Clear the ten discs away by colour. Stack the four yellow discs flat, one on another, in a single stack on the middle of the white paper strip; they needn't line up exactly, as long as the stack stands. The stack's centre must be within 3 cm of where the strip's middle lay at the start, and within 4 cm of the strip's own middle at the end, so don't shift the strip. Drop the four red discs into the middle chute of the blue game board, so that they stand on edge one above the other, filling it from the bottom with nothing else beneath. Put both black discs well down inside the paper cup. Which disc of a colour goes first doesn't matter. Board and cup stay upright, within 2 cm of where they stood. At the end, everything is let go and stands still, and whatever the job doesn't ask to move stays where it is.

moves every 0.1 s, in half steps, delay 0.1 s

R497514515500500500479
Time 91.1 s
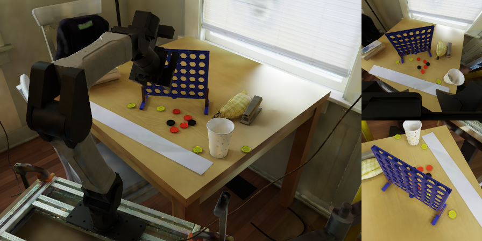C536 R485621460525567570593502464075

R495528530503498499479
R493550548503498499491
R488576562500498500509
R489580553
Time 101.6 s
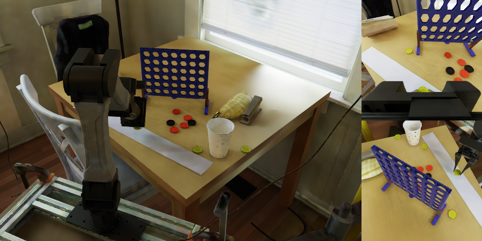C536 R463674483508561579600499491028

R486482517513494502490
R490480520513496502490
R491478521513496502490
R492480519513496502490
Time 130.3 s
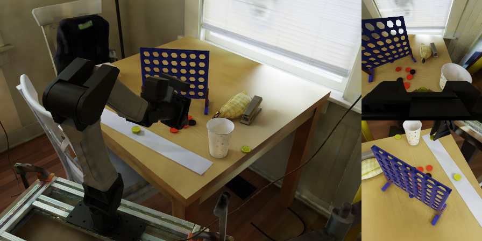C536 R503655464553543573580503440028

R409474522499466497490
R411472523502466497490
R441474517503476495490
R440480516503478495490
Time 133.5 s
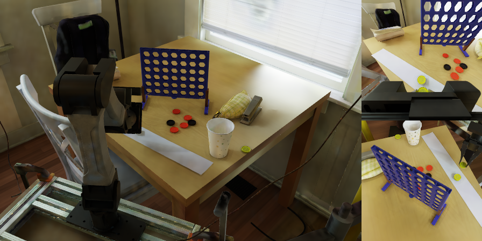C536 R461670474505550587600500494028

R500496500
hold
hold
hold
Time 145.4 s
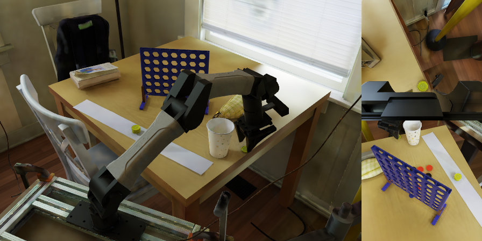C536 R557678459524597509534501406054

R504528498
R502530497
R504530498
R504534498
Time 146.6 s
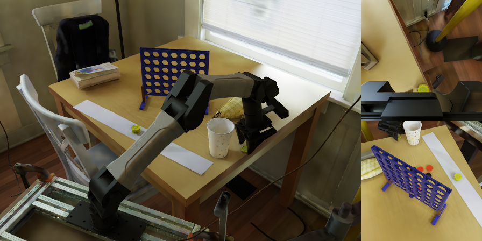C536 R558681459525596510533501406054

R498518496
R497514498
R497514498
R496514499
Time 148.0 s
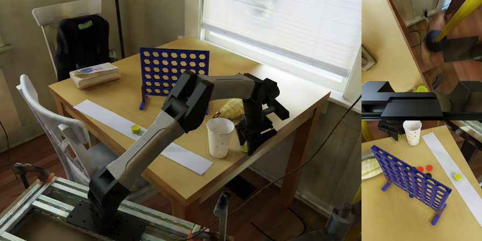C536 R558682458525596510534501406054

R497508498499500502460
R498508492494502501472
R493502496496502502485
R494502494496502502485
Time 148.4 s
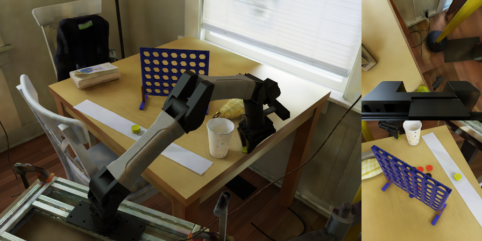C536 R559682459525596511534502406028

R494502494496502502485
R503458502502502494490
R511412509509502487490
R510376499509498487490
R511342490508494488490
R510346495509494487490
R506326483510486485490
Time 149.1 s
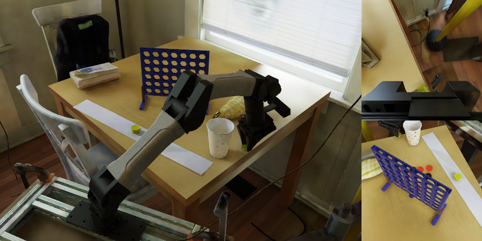C536 R559676458525596511536502407028

R485330461504478491490
R479358462502482494490
R462342466505478492490
R465366477507484490490
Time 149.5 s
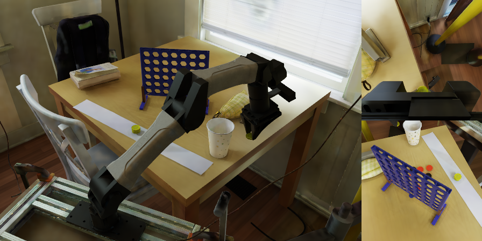C536 R559663454525596513543501410028

R447354475507480493490
R422358477505476492490
R392362475504472493490
R411384483504478493490
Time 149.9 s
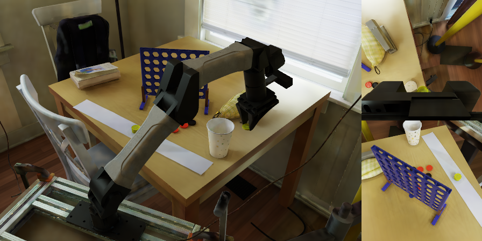C536 R552650450524596514551500414028

R420398502509478489490
R424420510512480489490
R410436503507480493490
R435434505511486490490
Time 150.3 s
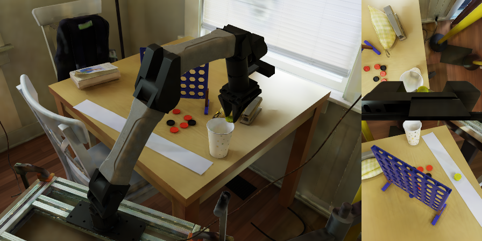C536 R538642448520597515560500420028

R440430516514486485490
R437436516514484485490
R419442514513482487490
R439442513513486487490
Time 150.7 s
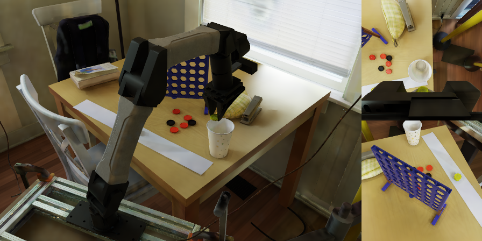C536 R527641449517597516566500425028

R439446517516486487490
R436452521516486487490
R421460518514484490490
R440456518514488490490
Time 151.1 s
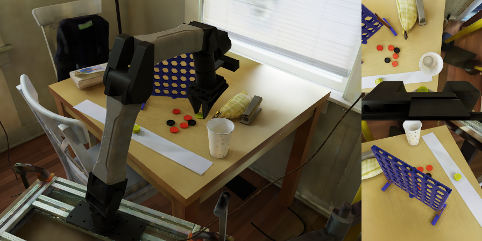C536 R514641451515597517574500433028

R440458523515488488490
R439464524515488488490
R424470522514486490490
R442464519515492491490
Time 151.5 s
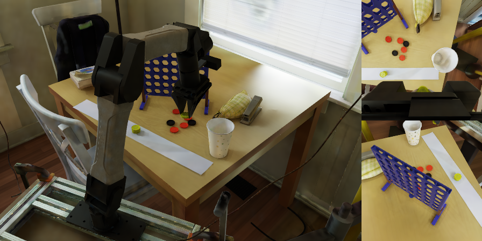C536 R503643454513597518581500441028

R444468523517490489490
R442472527518490490490
R432478527517486492490
R446472524517490492490
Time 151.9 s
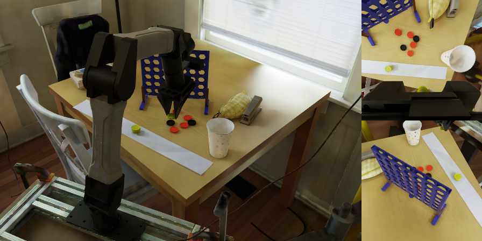C536 R494646457512598519585500448028

R447474530517490492490
R445478533517488492490
R435486537516484494490
R449480531516488494490
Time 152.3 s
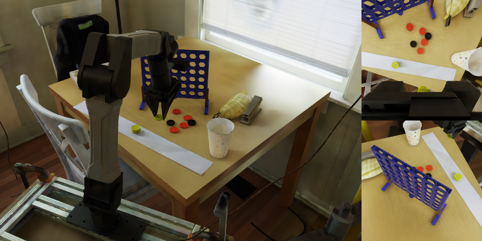C536 R484649460510598520590500457028

R451486535515488495490
R450496539515486495490
R443510544514482497490
R454508534511486498490
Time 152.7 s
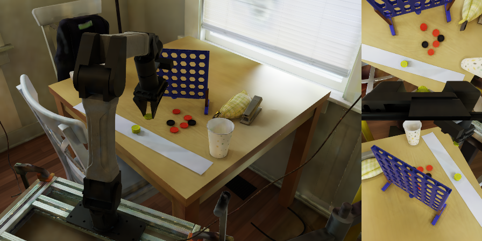C536 R474652466508597523595500468028

R455514540508484498490
R461516546510480499490
R459520552510478499490
R464508548513480499490
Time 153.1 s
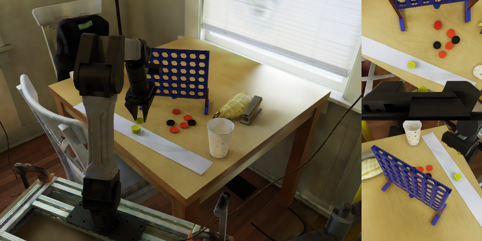C536 R468659469506598521597499476028

R472502546514482500490
R484494547517484499490
R488494545516486498490
R490494541514488500490
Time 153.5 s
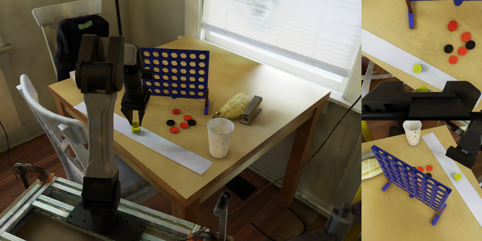C536 R464667473504598521599499486028

R488486537514490500490
R489480538516490501490
R490478537516492501490
R490478537514492500490
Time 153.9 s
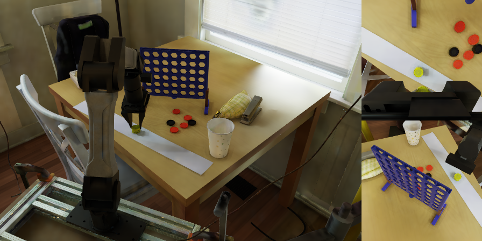C536 R463670475503598521599499489028

R489478536514492500490
R489476536514492500490
R491468532514494500490
R492464531514496500490
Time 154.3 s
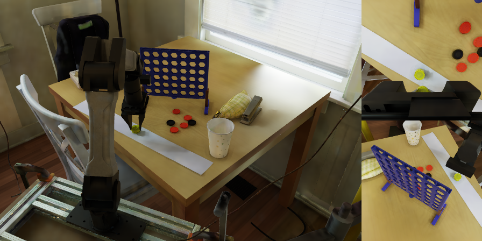C536 R462673476502598520600500492028

R493462529516498501490
R493462529516498501490
R494462527514498500490
R494462524514498500490
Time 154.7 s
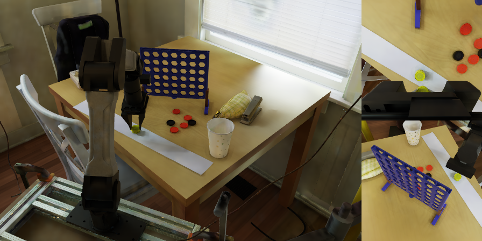C536 R462673476502598521600500493028

R495464523513498499490
R496470517510498499490
R498474511509500501490
R501478506507500500490
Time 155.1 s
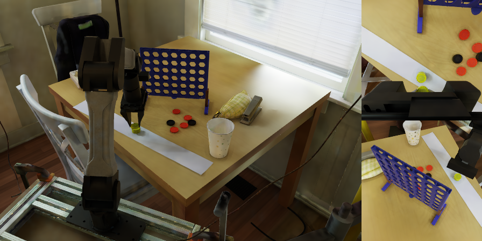C536 R461671479502597524600500494028

R501484503
R502494501
R501502498
R502506497
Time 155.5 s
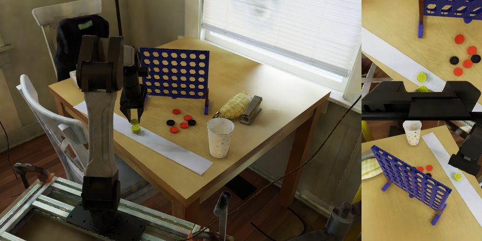C536 R461667480502596528600500494028

R502506497
R502506497
R502506497
R501506496
R499506497
R499506497
R502506497
R502506497
R499506497
R499506497
R499506497
R500516507
R498526518
R498532525
R499530528
R498516525
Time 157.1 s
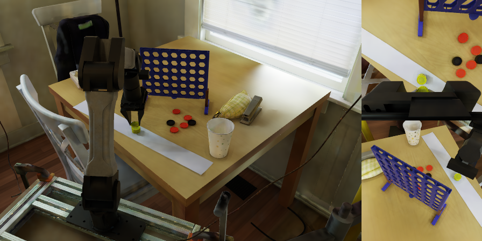C536 R461672481501597525600500494028

R498508525
R498508525
R498512525
R497512519
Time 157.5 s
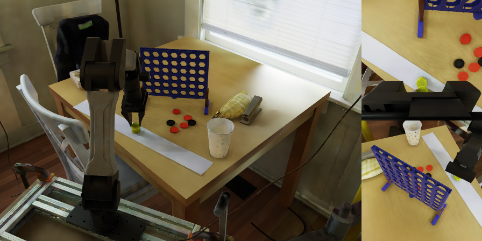C536 R461674482502597526600500494028

R497512515
R497514515
R497514515
R498514511
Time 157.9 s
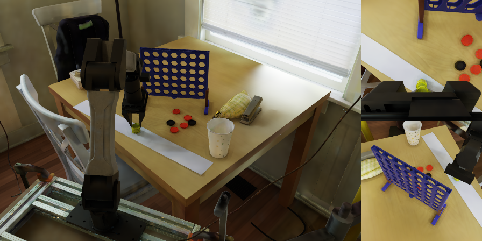C536 R462675484502596527600500494028

R497510508
R497506505
R497506505
R497506505
R497506505
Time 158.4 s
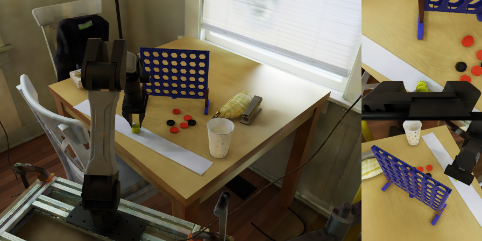C536 R462676484502596527600500494028

R497504505
R497500505
R498500503
hold
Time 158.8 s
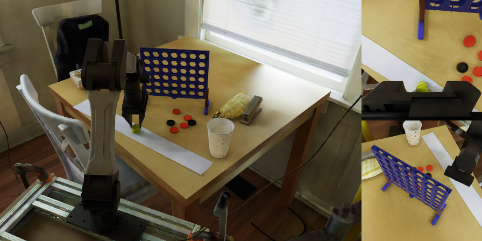C536 R461677484501596527600500494028

hold
hold
R502498501500500500516
R502498501500500500516
R500500500499500502514
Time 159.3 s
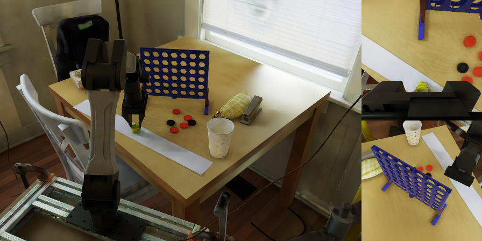C536 R461677485501596527600500494037

hold
hold
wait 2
R501462506510500499510
R502426516520500499510
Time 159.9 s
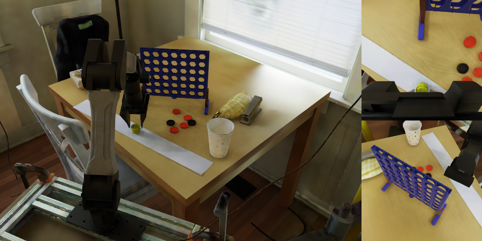C536 R461677485501596527600500494045

R528414511523506498506
R556408506525510498500
R555426500520510499500
R572460492517512497500
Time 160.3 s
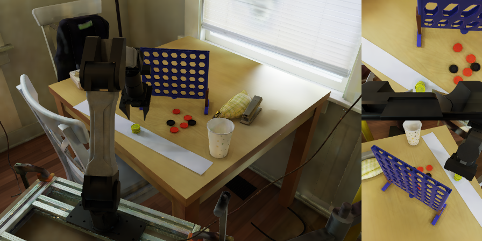C536 R466666487503593537599501490054

R575488487515512495500
R574500486515512495500
R579506499520516494500
R577504517526516493500
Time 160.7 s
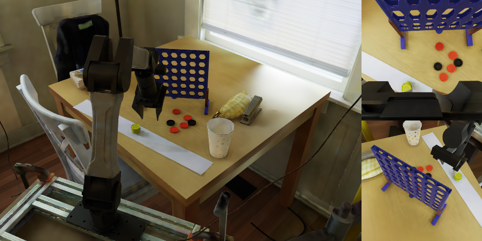C536 R476668485507592538598500482054

R571502527529514493500
R549494527526510493500
R532498531520506494500
R523506531515504495500
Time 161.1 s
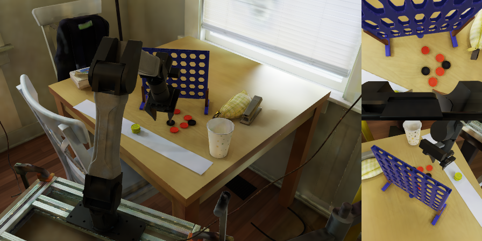C536 R487670487513588546596500474054

R519512529511504498500
R517520525507504497500
R516518523506504499500
R516508523506504499500
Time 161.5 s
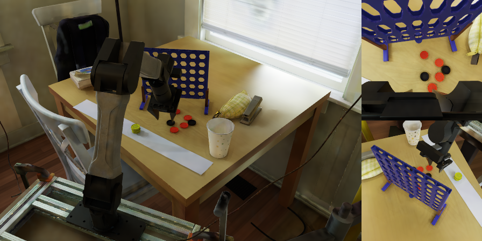C536 R488673490514586549596500473054

R518502524508506498500
R521500523508506498500
R520504520508506498500
R516506515506506499500
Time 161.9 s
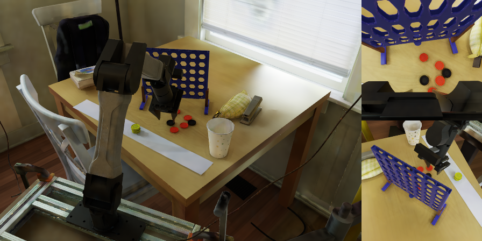C536 R490674493515585550596500472054

R514504512506504499500
R511500509
R509496508
R510496507
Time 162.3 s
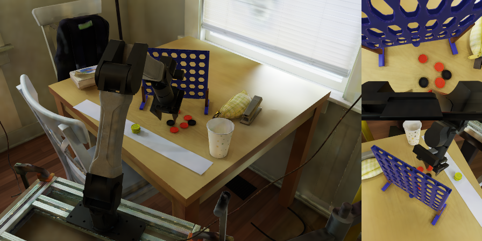C536 R490675494515585551596500472054

R508496505
R508498503
R505498503
hold
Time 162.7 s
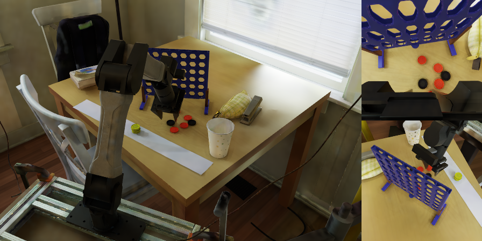C536 R491675494516584552596500471054

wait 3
R505508508
R508514517
R512520522
R509516515
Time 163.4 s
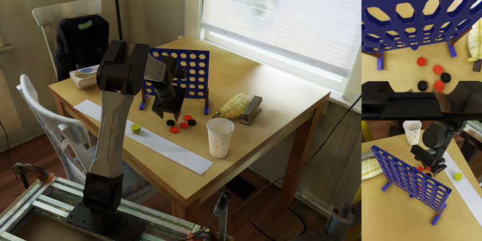C536 R492676496516584553596500470054

R507512507
R504510505
R502508504
R502510504
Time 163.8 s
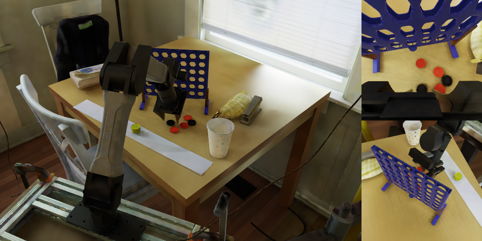C536 R493678498516584552595500470054

R502512501
R500514500
R501518498
R499522497
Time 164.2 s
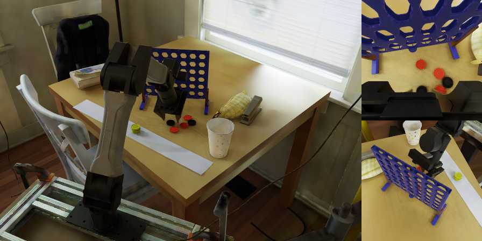C536 R493679499516583553595500470054

R499520494
R498516492
R498512492
R497512491
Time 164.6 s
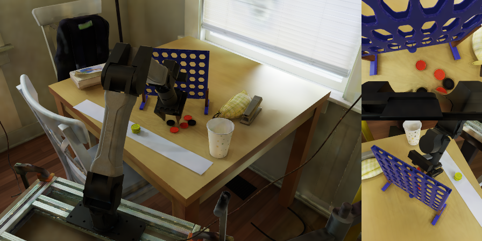C536 R494680499516583554595500470054

R498512489
R498512489
R498512489
R498512489
R498508492
R499506494
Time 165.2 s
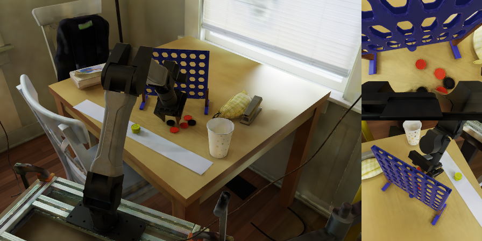C536 R493681498516583553595500470054

R499504497
R499504497
R499504497
R499504497
R499504497
R499504497
R499504497
R499504497
R499504497
R499504497
R499504497
R499504497
R499504497
R499504497
R499504497500502500460
R499502497500502500460
R498504496497502501472
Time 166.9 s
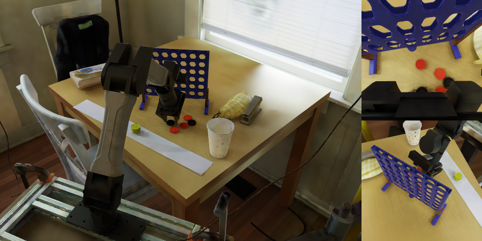C536 R493681499516583553595501470034

R498504496497500501485
R498504496497500501485
R498504496497500501485
R501458506508500498490
R505412515518500495490
R512376508515504495490
